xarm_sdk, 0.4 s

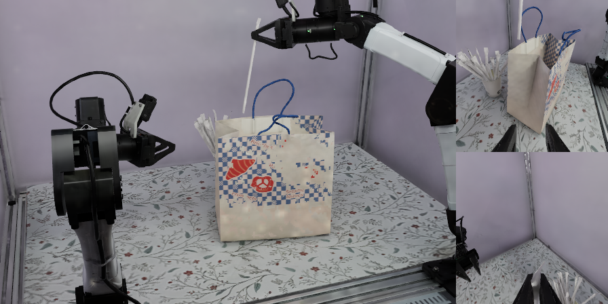R 408 -37 478, 52 85 -13, 84 -53 -8, 5. L 293 218 271, 29 -93 -21, -95 -31 8, 28. Camera -772 430 721, 87 -29 -40, -32 -95 0
right.set_servo_cartesian([407.8, -37.0, 478.0, -147.3, -81.4, 25.5])
right.set_gripper_position(44)
left.set_servo_cartesian([292.5, 218.3, 271.2, 159.3, -76.9, -51.5])
left.set_gripper_position(265)

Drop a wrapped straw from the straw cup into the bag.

right.set_servo_cartesian([361.7, -31.8, 502.3, -153.0, -84.3, 34.1])
right.set_gripper_position(28)
left.set_servo_cartesian([292.8, 218.3, 271.1, 159.4, -76.9, -51.6])
left.set_gripper_position(261)
